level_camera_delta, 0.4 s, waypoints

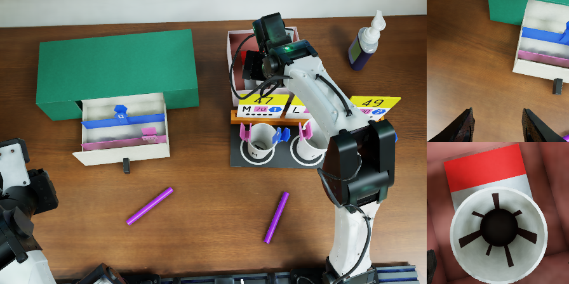R 156 786 494, 8 88 47, 99 -1 -16, 97. L -330 656 173, -20 78 60, 95 -1 33, 36. Camera 897, 1 93 36, 100 -1 0

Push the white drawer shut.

R498464506508501503501 L500501499500501500501
